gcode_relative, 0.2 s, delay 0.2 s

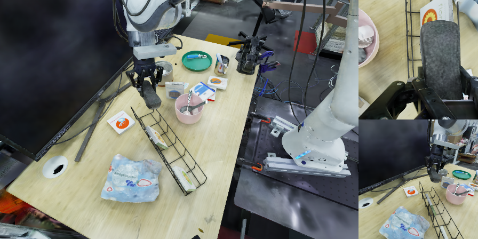R 620 100 182, -19 38 -91, 57 80 21, 48. Camera 320 497 684, 23 -53 -82, -92 -39 0

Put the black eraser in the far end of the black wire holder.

G91 G1 X0.4 Y0.4 Z-18.1 A-0.1 B0.1 C-0.1 S7.9
